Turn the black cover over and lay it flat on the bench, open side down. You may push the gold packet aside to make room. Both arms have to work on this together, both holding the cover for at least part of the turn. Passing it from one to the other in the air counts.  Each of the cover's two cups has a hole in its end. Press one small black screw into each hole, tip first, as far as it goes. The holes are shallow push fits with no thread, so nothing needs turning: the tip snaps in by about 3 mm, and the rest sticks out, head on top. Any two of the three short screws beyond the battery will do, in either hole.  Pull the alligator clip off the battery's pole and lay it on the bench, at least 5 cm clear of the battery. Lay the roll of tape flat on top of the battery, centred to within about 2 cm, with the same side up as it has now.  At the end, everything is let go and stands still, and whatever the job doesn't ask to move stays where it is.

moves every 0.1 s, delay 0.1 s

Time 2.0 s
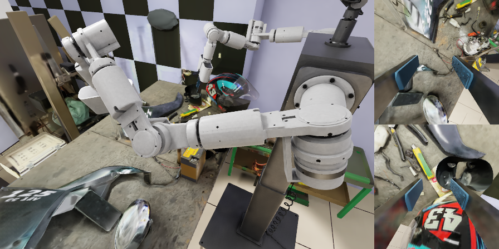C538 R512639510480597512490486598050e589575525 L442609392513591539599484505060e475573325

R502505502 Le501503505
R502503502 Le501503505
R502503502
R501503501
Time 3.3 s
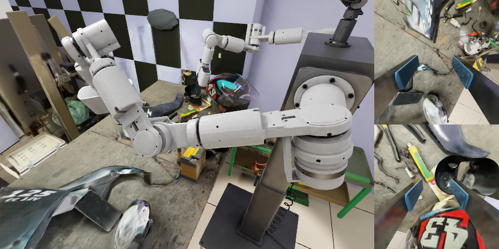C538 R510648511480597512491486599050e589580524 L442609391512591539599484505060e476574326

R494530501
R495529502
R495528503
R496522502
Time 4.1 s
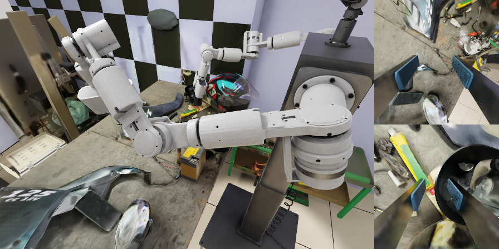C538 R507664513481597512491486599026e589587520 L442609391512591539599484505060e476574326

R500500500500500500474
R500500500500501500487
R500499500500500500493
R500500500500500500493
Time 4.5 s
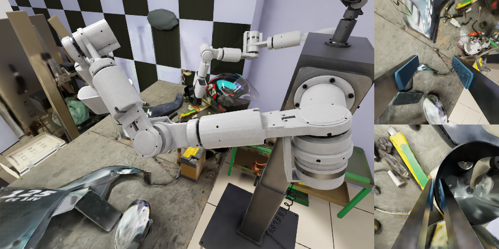C538 R507664513481597512491486599007e588586519 L442609391512591539599484505060e476574326

R500500500500500500493
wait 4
R500493500 L504498505501498497500
R500485500 L509497510501495494500
R500470500 L520494521501490487500
R500456500 L528491530502487482500
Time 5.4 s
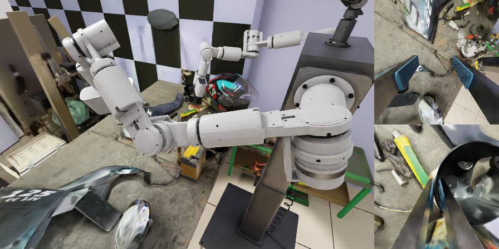C538 R507658512481597512490486599007e588583520 L446609395518589541596474514060e476574329

R499444499499500501493 L533489537503485480500
R499437498498500502493 L535489539503483478500
R497435493493500506493 L536489540503482477500
R496436489488499509493 L536489540503482477500
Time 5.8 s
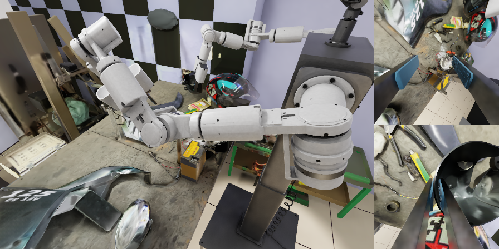C538 R507633510477597507490491599007e589573524 L460604411534579551576445535060e479578337

R496441485482499512493 L534488540504482476500
R496445480477498516493 L532488541504482475500
R496450480475498517493 L529487540504481475500e516530520
R496454480475498517493 L526485540504481475500
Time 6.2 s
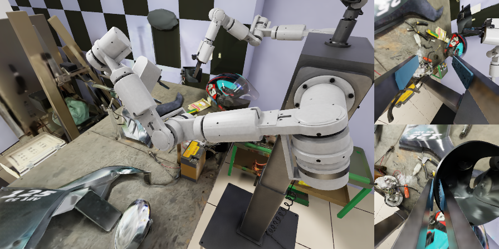C538 R505608502457587477486519597007e595573535 L474598428543561566538421548060e484588345

R496454479475498517493 L521485539503481475500
R496454480475498516493 L518485538503481475500
R496454480475498516493 L513485536504481476500
R496454480475498517493 L509485534504480476500
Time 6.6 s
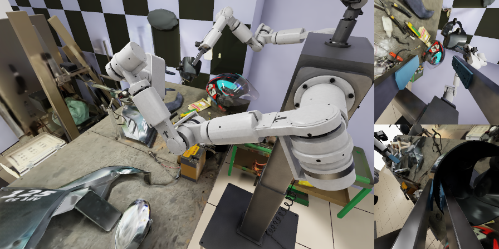C538 R503588492440560447474549584007e602584541 L482591444541542581491413549060e492601353

R496454479475498517493 L507484534503480475500
R496453479475498517493 L506484534503481475500e524524512
R497456480477498515493 L505484531504482477500e522522509
R497460482480498513493 L505486529503483479500
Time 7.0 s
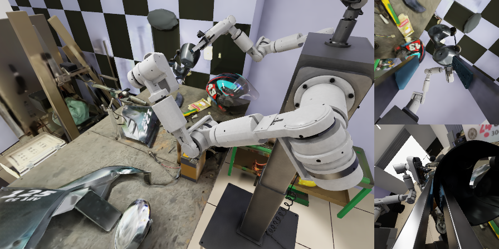C538 R501569484432522430458567561007e605597538 L484584458527524593447423536060e502611359

R498472487486499510493 L504490521502488485500
R499482491491499506493e496515485 L503494514502493491500e505509498
R499492496496499503493 L501497507501496496500e496505491
R500497499
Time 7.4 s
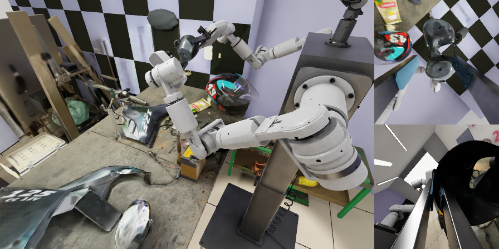C538 R501561480432504427450571550007e604605533 L486581465519518596432432526060e508615361

hold
hold
hold
L502502507499498500500
L503504515498497500500
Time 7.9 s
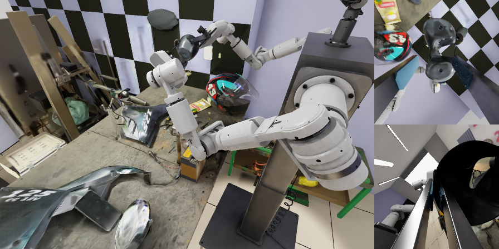C538 R501561480432504427450571550007e604605532 L485581466517520597431432526060e507615361

L505507525498496500500e498499501
L506508533498496500500e497498501
L505509533
L503508532
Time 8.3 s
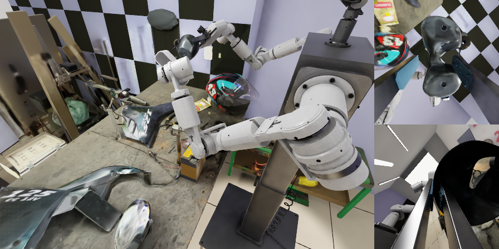C538 R501560480432504427450571550007e604605532 L487585478513522597429434524060e507614362

L504505527e493492501
L503503521e488492495
L500503509500500500460
L500500502500500500460
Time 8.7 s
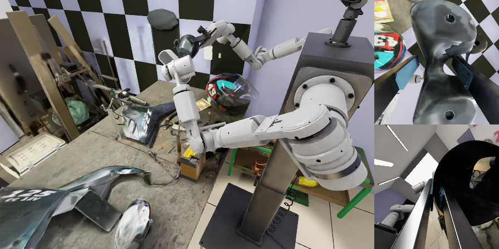C538 R501561480432504427450571550007e604605532 L489586487513521597430433524049e506612364

L500500500500500500460
L500500500500500500460
L500501500500500500461
L500500500500500500461
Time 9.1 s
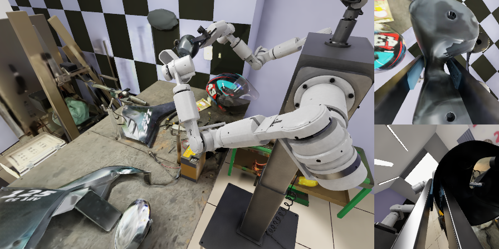C538 R501561480432504427450570551007e604605532 L490586487514522597430433525040e506612364

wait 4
R500500500500500500528
R500500499500500500528
R500500500500500500520
R499500500500500500507
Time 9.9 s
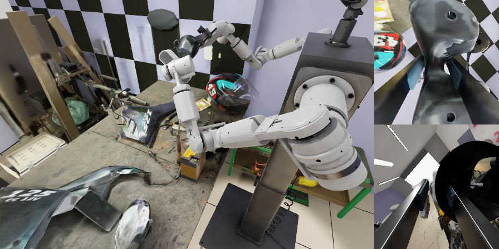C538 R501561480432504427450570550034e604605532 L489586487514522597430433525040e506612364

hold
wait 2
R506500506
R511500512
R522502524501501499500 L496503494498500502490e484495486
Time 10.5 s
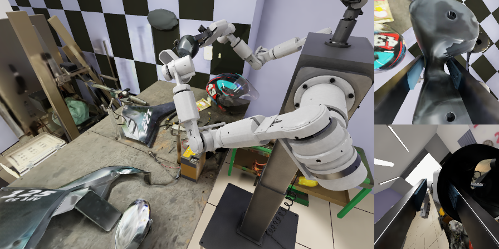C538 R503559482432503427449570551034e606606534 L489586487514522597430433525040e504611362

R532506533502502498500 L492506488496501503490e476491479
R516530511509507496540 L484512474492503507490
R497552483516512493540 L479517463488504510490
R490560471518513492533 L472520454485505512490
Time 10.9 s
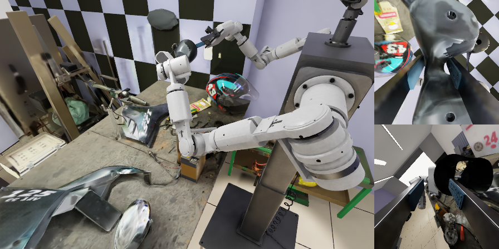C538 R509571485426517435460566563058e613608539 L483592477514535593437431535040e495606354

R488558471518513492519 L470522449484506513490
R493559472518512492506 L468523447484506514490
R499559473518512493500 L468523448484506514490
R509560478517512493500 L468523448484505513490
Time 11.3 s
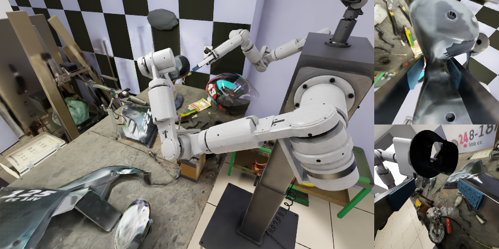C538 R506597474419540458482551584077e613607539 L470602455513558581457430557040e485597343

R516560482517512493500 L469525448484505512490
R526559488515511493500 L469526449485505512490
R533556496517509495500e473352531 L468527450486505511490
R540560504518510494500e453336480 L468528450486505511490e495495485
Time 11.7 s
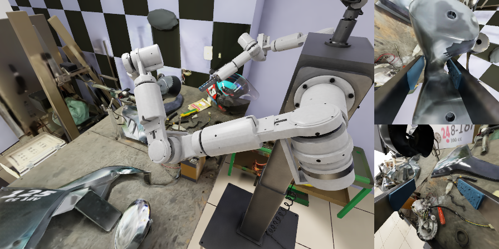C538 R516621465420556478500537593077e605585538 L457613434506576565474439575040e480590333

R545562509520511494500e440346424 L468528450486505511490e497499486
R546563515521511495500e440395397 L468529451486504511490
R546563518522511496500e448466402 L468530451487504510490
R539552510519508497500e464526431 L468531452487505510490
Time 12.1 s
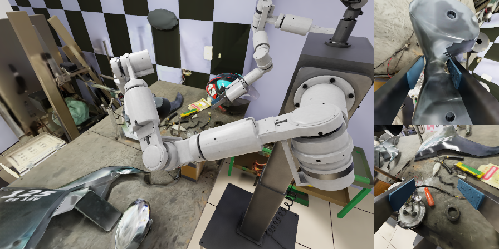C538 R533645468424565505517513598077e589554521 L443625414497587549490451587040e478589327

R535544497512506495500 L467532451486504511490
R524531497507505496500 L463535462484505513490
R516520497504503498500e497541493 L459539473482506515490
R508510498e502534507 L461536492481507515490e503502529
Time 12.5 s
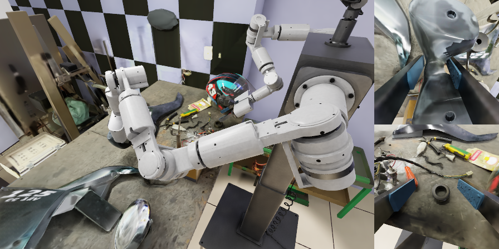C538 R544658467428566519525500597077e580565504 L427640397482594527504473596040e478588325

R503504500 L463534506481507515490e506501542
L467532514483506514490
L469528516484506514490
Re504515509 L478520513488505510490
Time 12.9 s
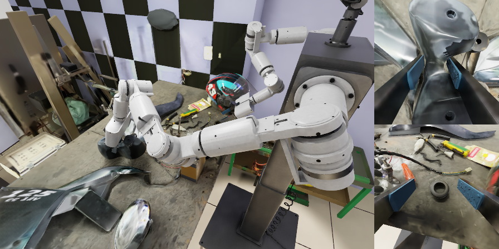C538 R545660467428567518525500597077e581572506 L412655400463593505516501599040e481588340

Re505518511 L486513510492504506490
L493505506497502503490e508504516
L498501502e504506505
hold
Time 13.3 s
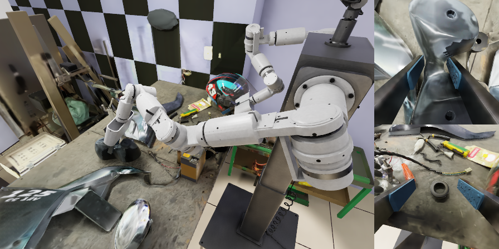C538 R545660467428567519525500597077e582575508 L408658403458591500519509598040e484588349

hold
hold
hold
hold
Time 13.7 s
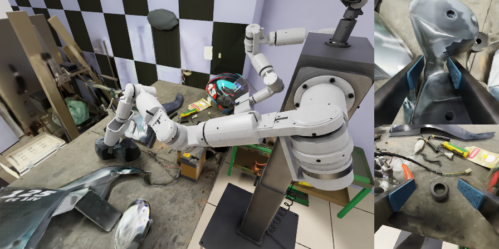C538 R544660467428567519525500597077e582575508 L408658403458591500519509598040e484588349

hold
hold
R499505501500501500500 L500504500
R498511502 L500508500
R497517503500502500500 L500511500
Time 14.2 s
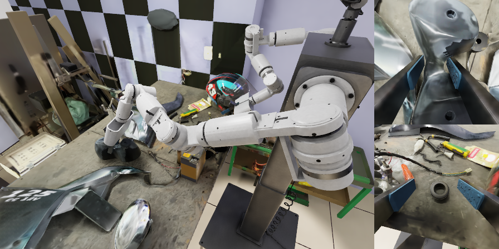C538 R544661468428567520526500597077e583578509 L408659403458591500519508598040e484588349

R496521504500503500500e507529506 L501513500
R496523504500503499500e510533508 L500512500
R497525505500504499500 L500511500
R497519504 L500506500
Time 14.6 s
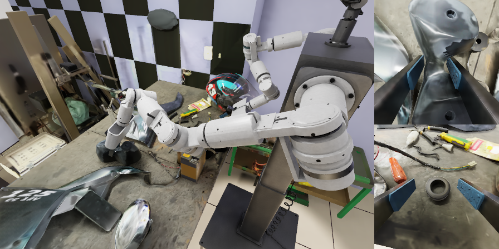C538 R542671470429567523531499595077e585587510 L408664403458591500519509598040e485590350

R498515503500502500500 L500501501e503505503
R499508501499501500460e506514504 L500500501500500500521e503504503
R501503500500500500460e505510505 L501500501500500500521
R501501501500501500460 L500500500500500500517
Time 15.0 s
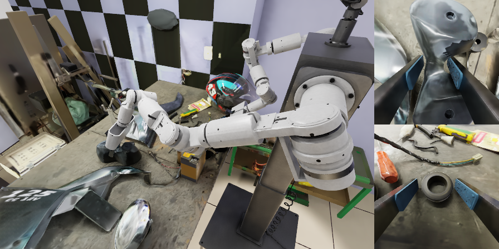C538 R542675470430567524532500595054e586592511 L408664403458591500519509598055e486591351

R500500500500500500460
R500500500500500500460
R500500500500500500460
hold
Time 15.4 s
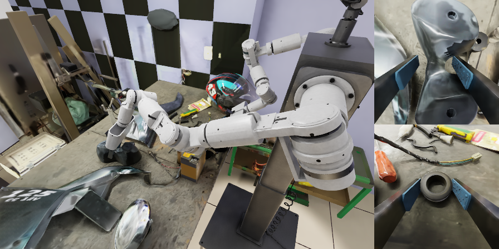C538 R542675470430567524532500595054e587591512 L408664403458591500519509598059e485591350

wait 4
R498492500500499499490 L503494500
R497484500499498499490 L506488500
R494466501499497497490 L509481500
R491453501499495495490 L511476499
R486443493499491496490e503453524 L512474500
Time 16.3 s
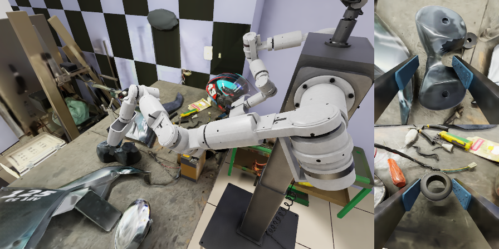C538 R540662470432571519527499596054e586581516 L412657404458591500520509598059e485591348

R485439486499488496490e506451522 L512474500
R483449468498482497490 L512474500
R482460452499477498490 L511473500
R484470443499475499490 L509479500
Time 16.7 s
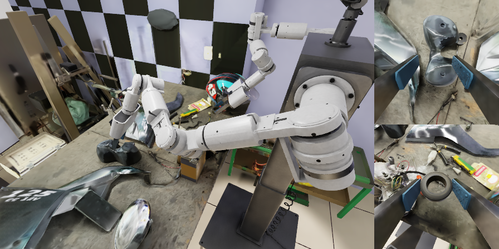C538 R533641457434575501500499600054e587564521 L418646403458591500520509598059e483590346

R483475439499474500490 L507484500e502501503
R484478438499473500490 L504492500e503504504
R485477437499474500490
R486479443499477500490
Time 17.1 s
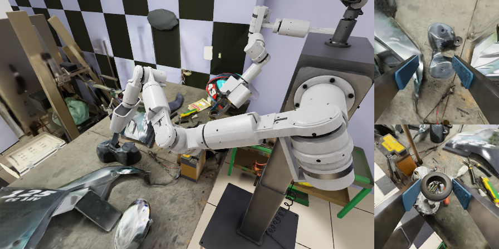C538 R526631431439575474460499592054e586558517 L419641403457591500519509598059e483590346

R488482448499479500490e493506484
R492487464499485500490e494510488
R496492476499491499490
R498497490500496499490
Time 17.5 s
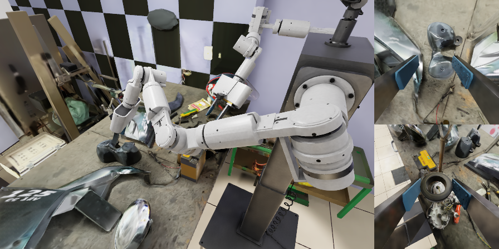C538 R522625415446574461440499580054e584558512 L419641403457591500519509598059e483590347

R500499497
hold
hold
hold
R495502494499499501490 L502501503498505500464
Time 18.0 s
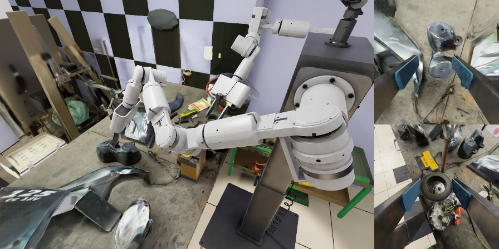C538 R522625414447574460439500579054e583559511 L419641403457591500519509598059e483590347

R491504487498497502490 L504502506497509500464
R483507474497494503490 L508503512494519500475
R475510464496492504490 L511504517492528500488
R471512456495491505490 L514505521490534499495
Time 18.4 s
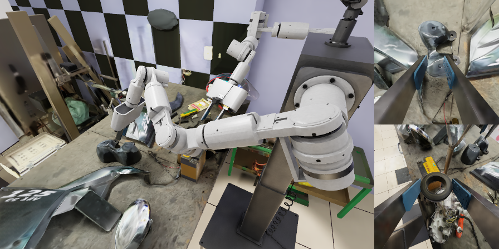C538 R514627404447570453433499574054e581567505 L422643409458591504545517587026e483589347

R468513452494490505490e495545465 L515505523488538499500
R476514461495492503490e498542469 L516505524488540499500
R485516472496496501490 L516505524489540499500e505499511
R492517484498498501490 L519507523489540498500e507502514
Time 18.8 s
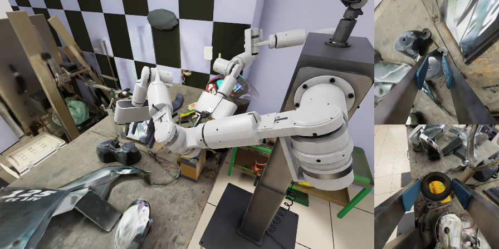C538 R503633389449564443425499566054e580580494 L429645418464593511586529541024e484588349

R496517490 L523508524489539497500
R498516495 L529511521490539495500
R499514496e504517494 L534512519491539494500
R499508498500500500514e503514496 L539515515492537492500e509501516
